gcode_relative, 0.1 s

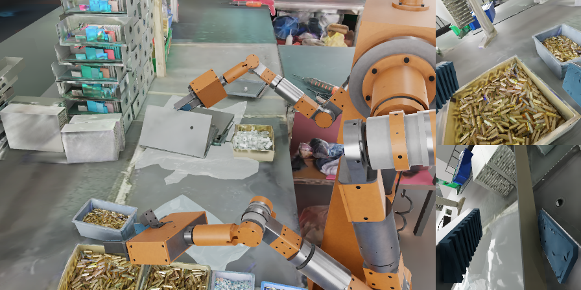R 606 -181 140, 70 53 -48, 4 -70 -72, 45. L 464 394 144, 93 1 -36, -11 -94 -32, 88. Camera 75 867 760, 30 -78 -55, -94 -35 0

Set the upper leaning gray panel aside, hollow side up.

T1 G91 G1 X-0.4 Y-2.4 Z-3.5 A-1.3 B-0.2 C0.6 S13.1
